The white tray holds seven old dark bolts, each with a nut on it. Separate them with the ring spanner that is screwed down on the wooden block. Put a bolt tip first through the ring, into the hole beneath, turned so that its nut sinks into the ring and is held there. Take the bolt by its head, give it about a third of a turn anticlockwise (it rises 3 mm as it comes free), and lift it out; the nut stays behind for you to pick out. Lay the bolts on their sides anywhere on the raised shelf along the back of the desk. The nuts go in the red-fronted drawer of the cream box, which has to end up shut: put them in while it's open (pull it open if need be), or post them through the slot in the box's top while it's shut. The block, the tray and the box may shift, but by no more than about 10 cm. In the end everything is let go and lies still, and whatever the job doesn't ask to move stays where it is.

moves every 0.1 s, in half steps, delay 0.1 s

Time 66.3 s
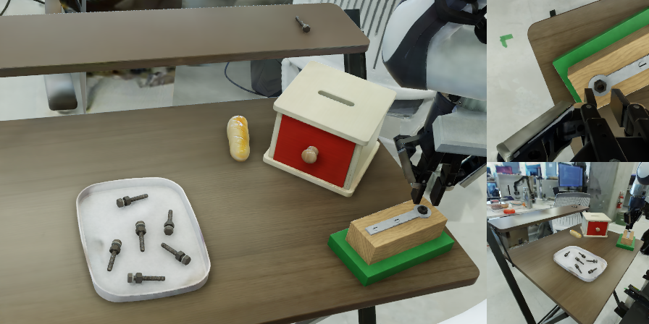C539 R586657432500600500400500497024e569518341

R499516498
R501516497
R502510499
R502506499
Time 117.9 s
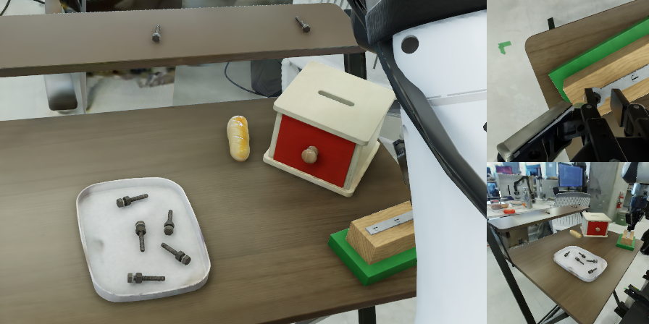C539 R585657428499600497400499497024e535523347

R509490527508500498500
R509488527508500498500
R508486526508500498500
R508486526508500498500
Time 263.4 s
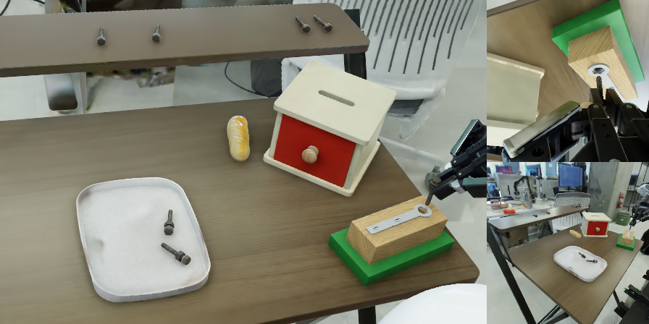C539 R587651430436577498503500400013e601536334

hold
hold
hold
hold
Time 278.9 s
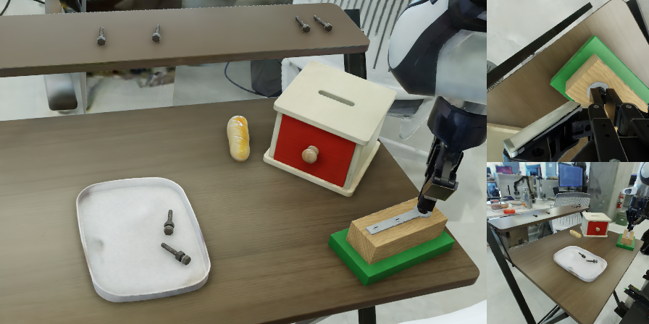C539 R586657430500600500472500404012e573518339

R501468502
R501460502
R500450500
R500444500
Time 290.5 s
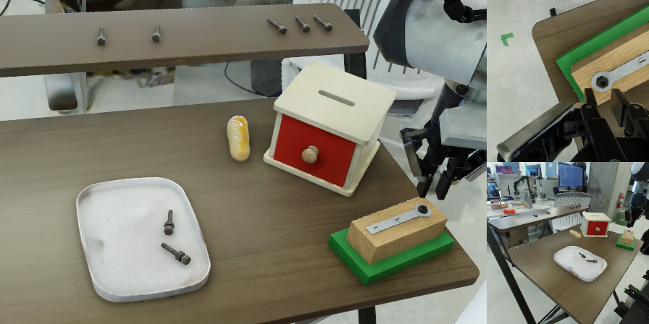C539 R587654432500600501400500499024e556517343

R489514497
R490510499
R494506501
hold
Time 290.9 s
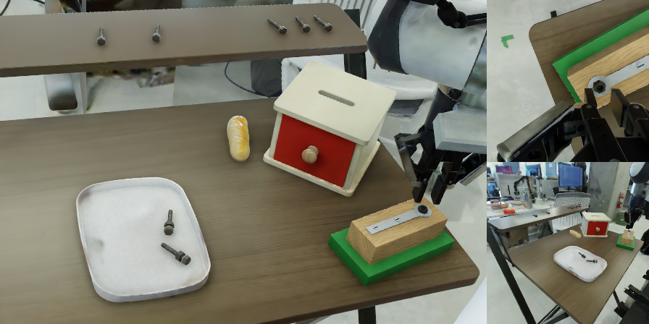C539 R586656432501600500400501497024e556518344

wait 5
R502502499
R502506499
R502510499
R502512499
R502514499
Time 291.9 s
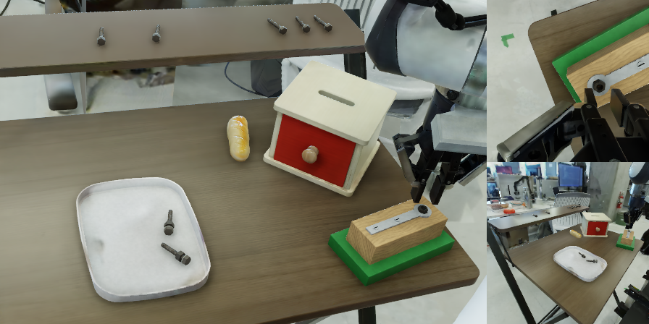C539 R586656432501600500400501497024e556518344

R502516499
R500516500
R500514500
R499510503
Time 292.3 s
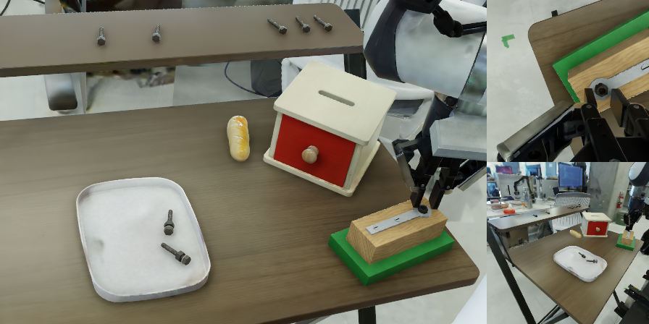C539 R586658432501600500400501497024e556519345

R499506503
R499504503
hold
hold
R499502503499500503477
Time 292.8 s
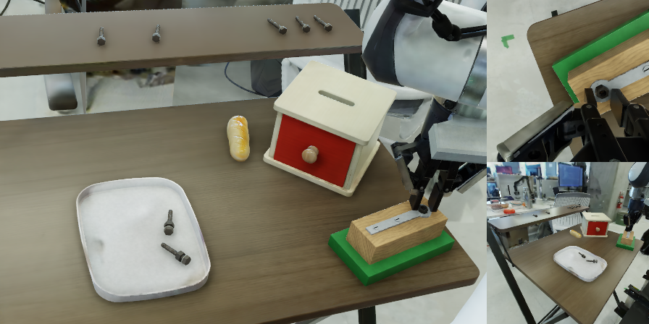C539 R586659432501600500400501497024e556520345

R499500503499500503477
R498500501499500503480
R499502498499500503489
R501502497499500503489
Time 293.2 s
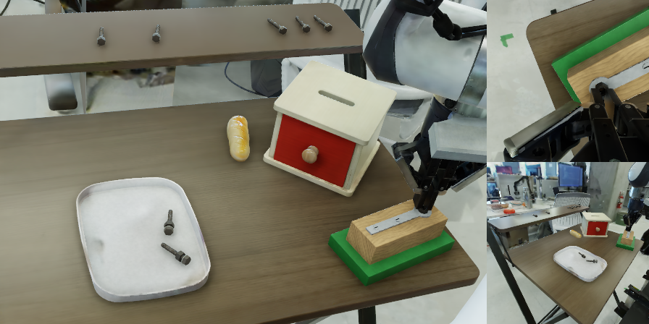C539 R586659432501600500400501497011e557519345

R501502497498500501489
R501490497
R501476497
R497454502505502502490
R494430506513506502490
R482408524526512501490
R469396538537520500490
R453406538541522500490
R440424536543524499490
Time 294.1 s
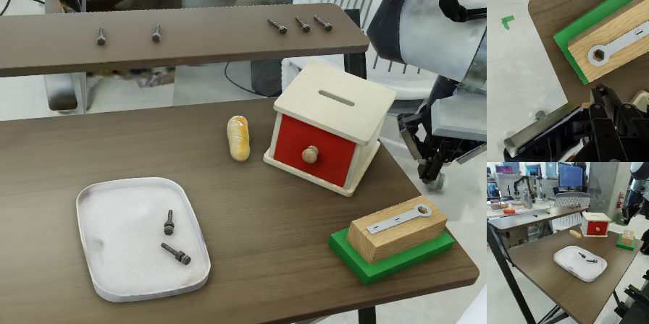C539 R586649440502599513400501503011e556516341

R435440535545524498490
R436450536545526498490
R438458537544526496490
R442460540544526493490
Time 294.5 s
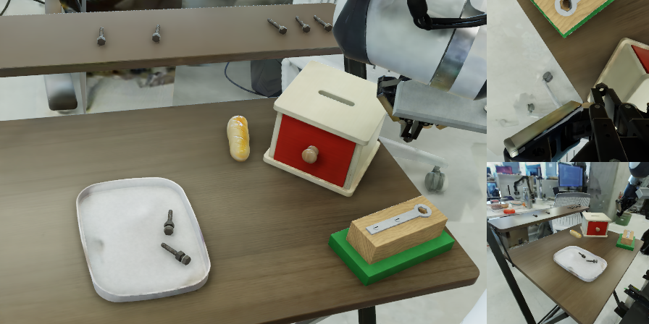C539 R578640450506593536401501515011e552513338

R446464542543526492490
R450472546542526490490
R450478554543526487490
R452482562541526484490
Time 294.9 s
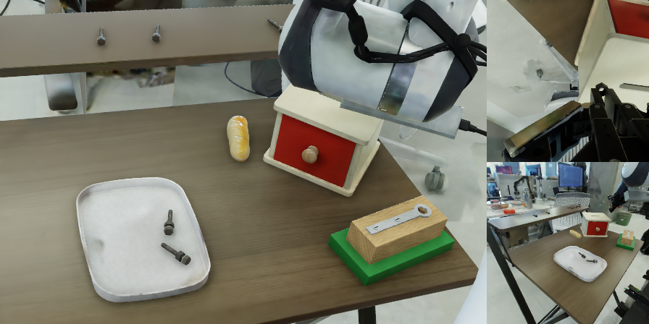C539 R568634459516580557404499529011e540516341

R453488568540524482490
R456488573538522481490
R470490561531514485490
R477494557526512485490
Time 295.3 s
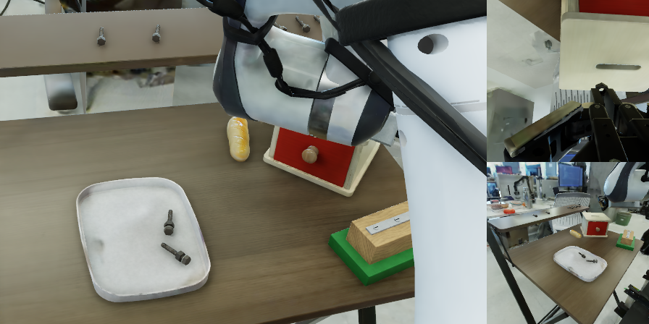C539 R561634466527570566408499538011e525524345

R486494549523512487490e416580513
R493490541517510490490
R491496533516506491490
R490502524512504493490
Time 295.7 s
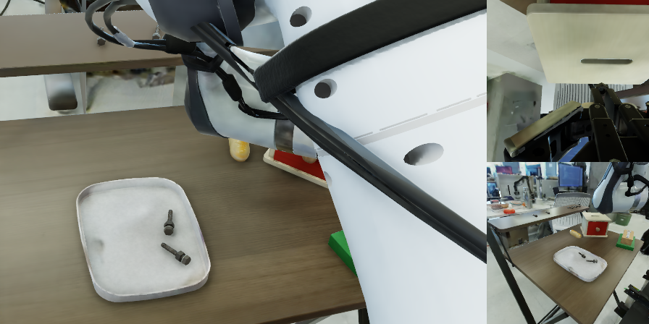C539 R559636471533562571410500543011e515534347

R495504516510504494490
R497498511508504493490
R496496509506502494490
R494496506505500497490
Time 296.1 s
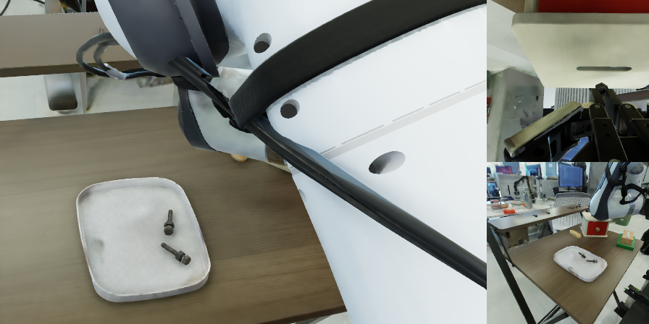C539 R559639473536559572411500545011e512540349

R494498506
R495500503e483516498
R493498504e484512495
R495492503
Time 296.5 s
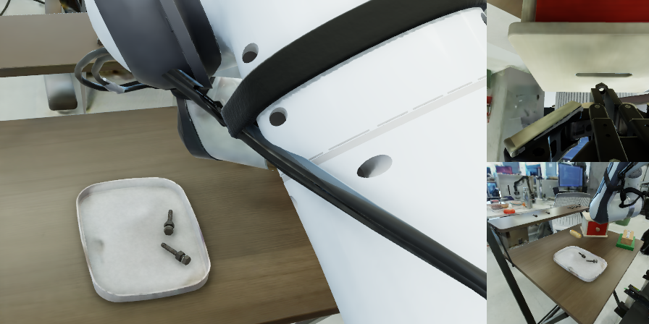C539 R559641474536559572411499545011e511542350

R496488500
R492484502
R489482501
R489482501
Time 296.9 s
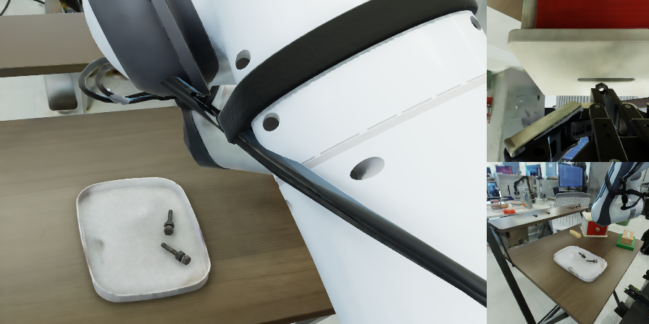C539 R559641474536559572411499545011e510543350

R491484500
R496492497
R502498495
R505502493
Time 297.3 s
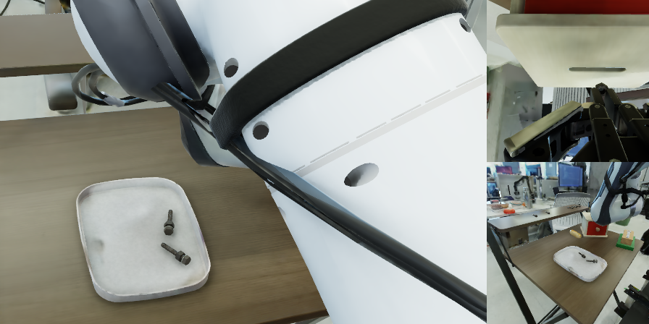C539 R557639475536557574410500544011e509543349

R506502494
R503502496
hold
hold
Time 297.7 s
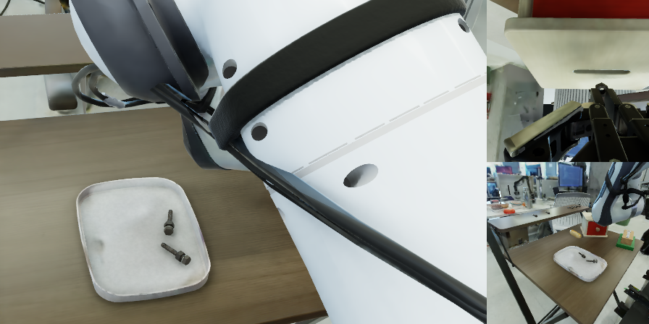C539 R558640474537558573410500545011e509543349

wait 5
R498502501
R498506501
R498510501
R499514503
R501516502
R502518503
R505520504e495522507
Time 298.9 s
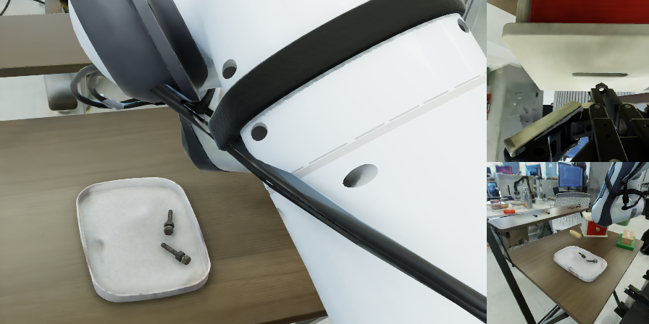C539 R558640474536558573410500544011e509543349

R505520504
R507514505
R511508503
R509504504
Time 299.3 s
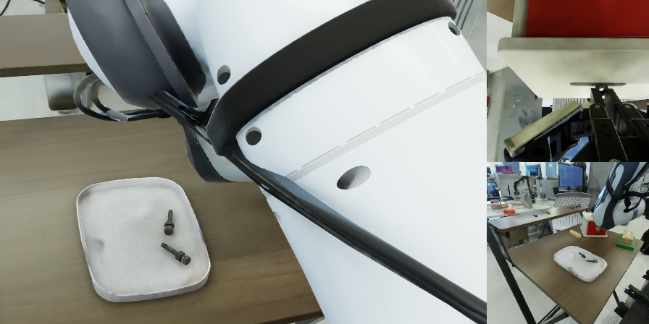C539 R557643474536559573410499544011e509544349

R507502505
R507500505
R505500504
R503500505
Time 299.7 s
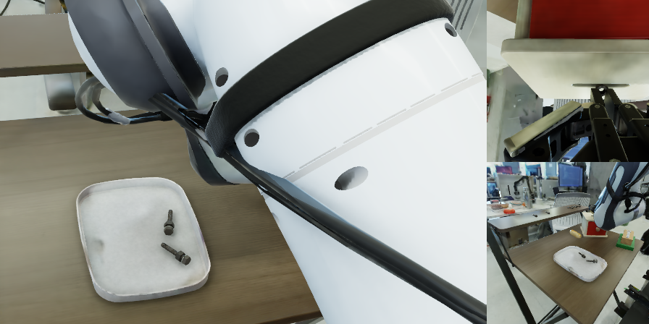C539 R558643474536558573410500545011e509545350

R498500505
R497500504
R497500504
hold
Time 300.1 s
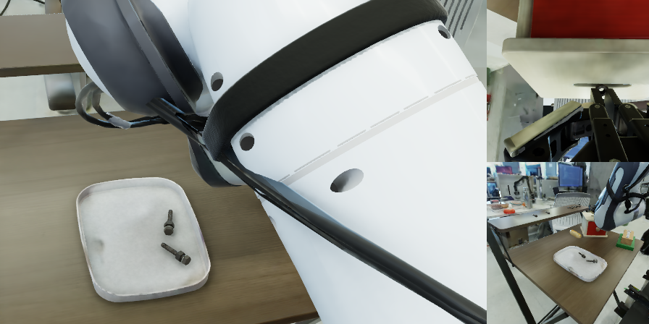C539 R558643474536558573410500544011e508546350

hold
R501500502500502500514
R500500500500502500511
R500500500500502500511
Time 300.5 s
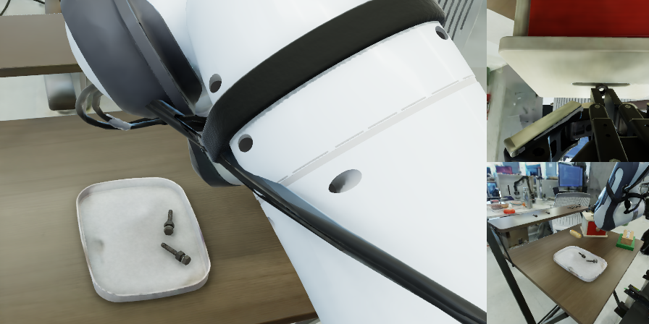C539 R558643474536557573410500544020e508546350

hold
hold
hold
hold
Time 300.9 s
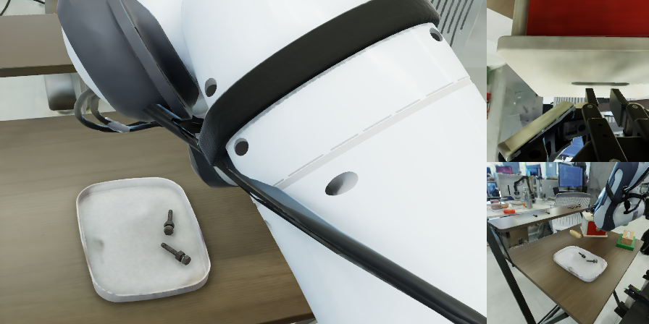C539 R558643474537557573410500545022e507546350

hold
hold
hold
hold
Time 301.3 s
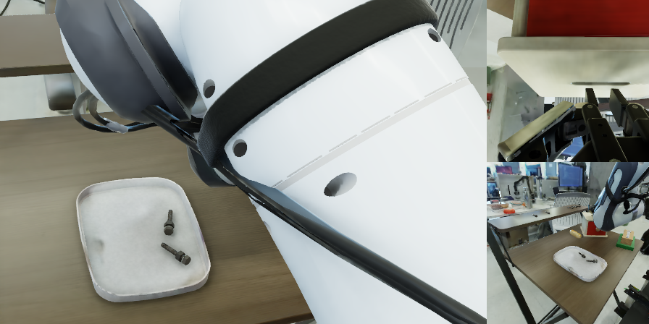C539 R558643474537557573411500545022e507546349

hold
hold
R500484496
R497468490
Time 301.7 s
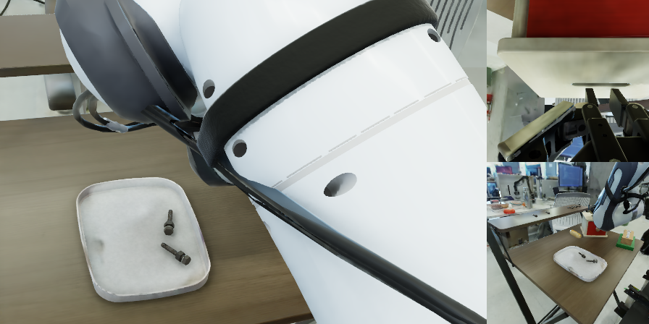C539 R558643474537557573411500545022e507546349

R492456482494504501500
R485450469489510504500
R473454449479520512500
R461462430473526517500
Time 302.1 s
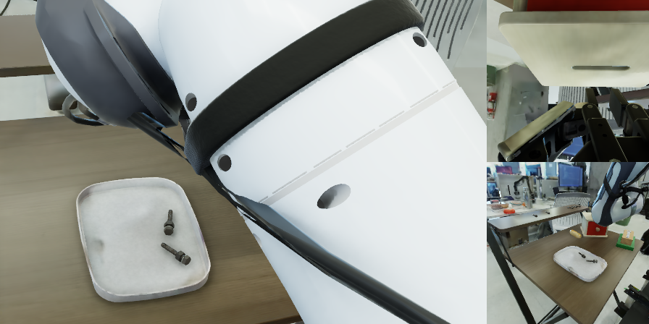C539 R558637474540560569413501550022e502544344

R454476418471532521500
R455486413470536524500
R464496412473540525500
R477504419474542524500
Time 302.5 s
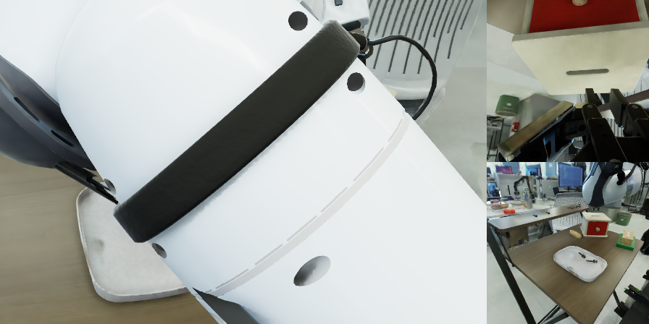C539 R548633464542575551422500563022e492541333

R483508425475542525500
R487512432477542524500
R483512438478542526500
R476510442479542528500
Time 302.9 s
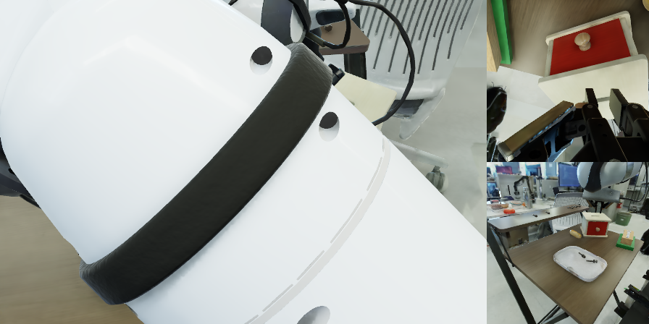C539 R544634454540585534435500576022e488539327

R473508444480542530500
R470506446482542533500
R468504447483542535500
R466506448485542538500
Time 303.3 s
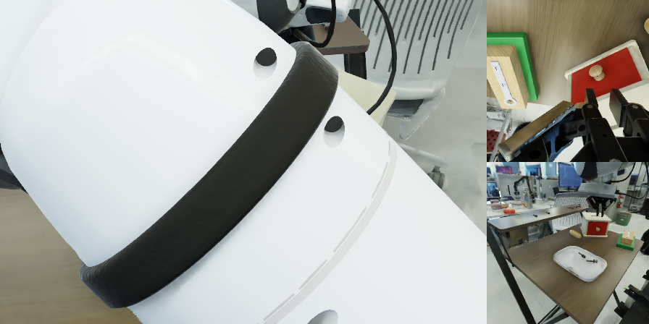C539 R540637446534593517451501587022e489537326

R467506450487542542500e554440511
R468508451488542544500
R466510452491542544500
R464512452491544544500
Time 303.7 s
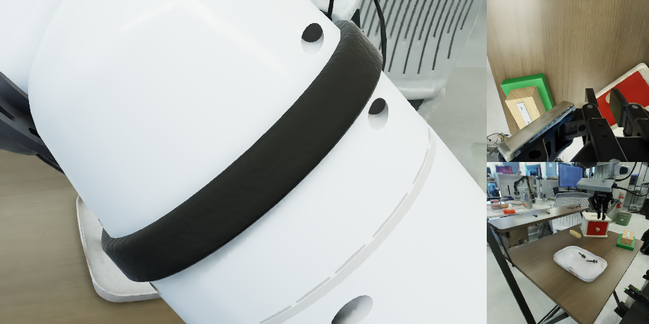C539 R534638438517598504472501596022e493531326

R462514448493544545500
R462516445493544545500
R461516444496544546500
R460516442498544545500
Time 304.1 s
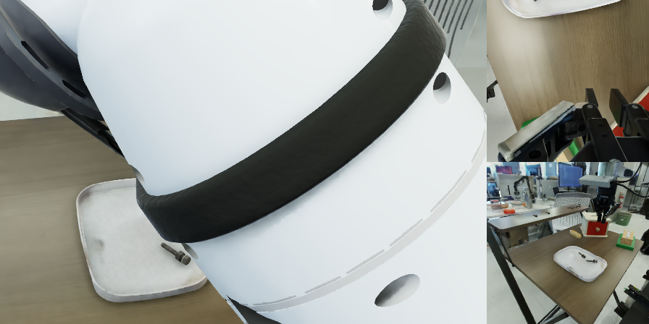C539 R529640432501600500489500599022e497527327

R460516442500544546500
R460516442500544546500e573428487
R463516443504544544500e576428485
R465516446506546543500
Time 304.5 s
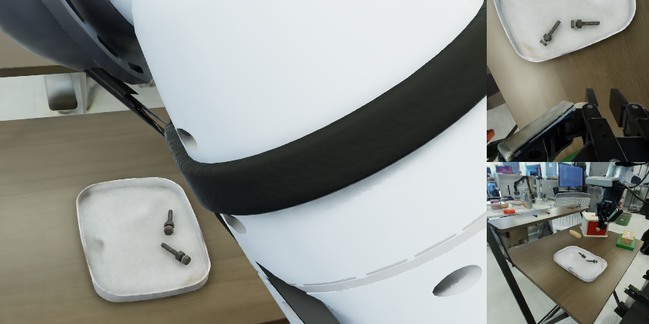C539 R523644425480598501508500600022e501521325

R466516448510546542500
R466516448512546541500
R467520445514544538500
R469522444514542538500
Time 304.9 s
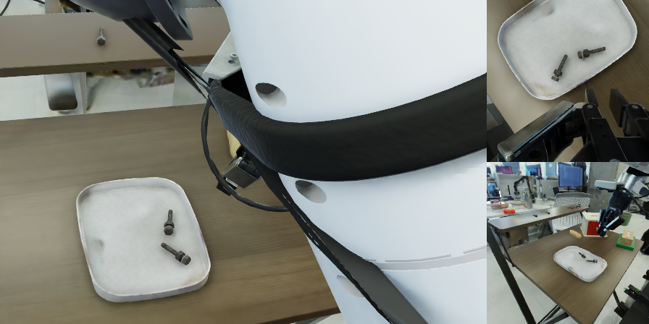C539 R516648419462592512530500595022e507516324

R471526445515542535500
R473530449517540534500
R479538454517540530500
R486540462516536525500
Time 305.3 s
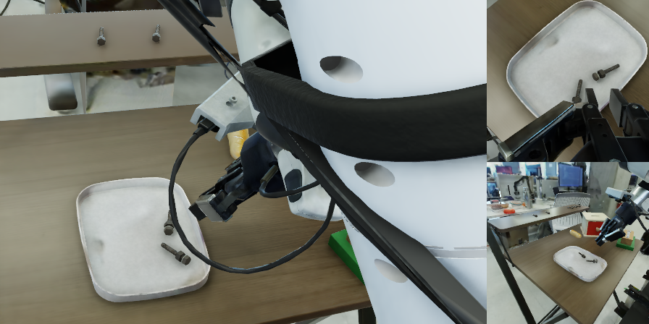C539 R509653413449581529549500587022e509514323

R492534470511526519500
R498532480507518512500
R504532491503514510500
R507534496502510508500e507516528
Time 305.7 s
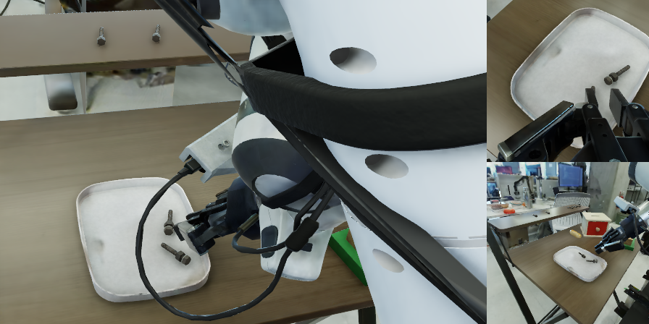C539 R505658410446573542560499580022e508515324

R507534496501508506500e507516528
R509528495499506503500
R511524499
R507522501
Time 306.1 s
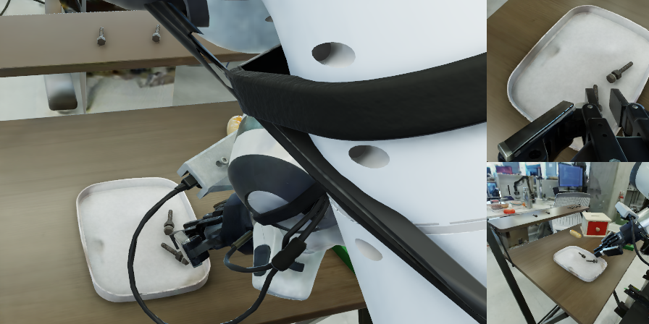C539 R505662409446571545563499578022e507517326

R505524502
R505528502
R506526499
R510520497
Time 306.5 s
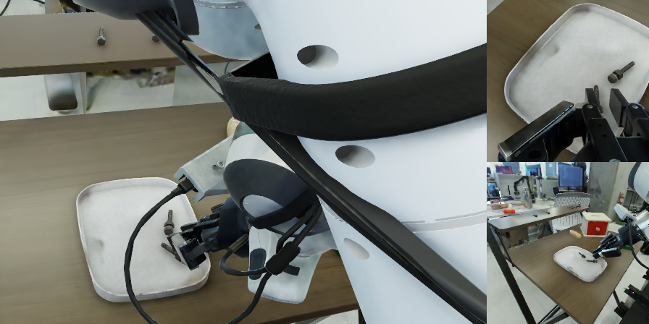C539 R504664410446571546563499577022e506519327

R511516496
R512512498
R510508497
R510508497
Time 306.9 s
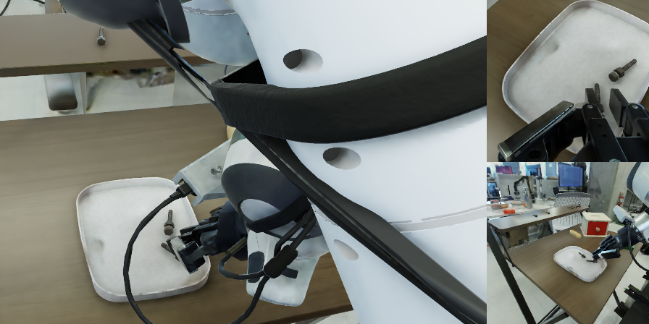C539 R504665410446571545563499577022e505520328

R510506497
R508504498
hold
hold
